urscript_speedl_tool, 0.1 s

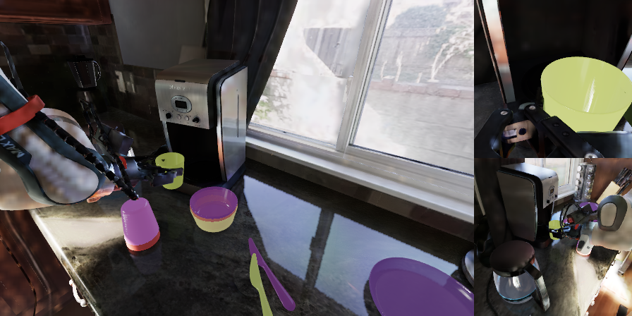R -177 317 542, 63 29 72, 75 0 -66, 73. Camera 426, 0 47 88, 100 -1 0

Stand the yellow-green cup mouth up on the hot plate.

speedl(in_tool([0.042, 0.008, 0.129, 0.00, 0.00, 0.00]), a=5)
rq_move(161)
